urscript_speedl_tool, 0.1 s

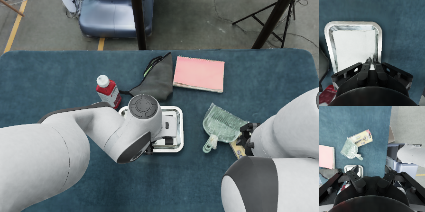R 201 559 80, -2 100 -3, 1 -3 -100, 85. L -38 821 193, 1 100 -2, -1 -2 -100, 9. Camera 864, -1 93 38, 100 1 0

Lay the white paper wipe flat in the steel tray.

speedl(in_tool([0.000, 0.000, 0.000, 0.00, 0.00, 0.00]), a=5) # right
rq_move(0) # right
speedl(in_tool([0.000, 0.000, 0.000, 0.00, 0.00, 0.00]), a=5) # left
rq_move(255) # left
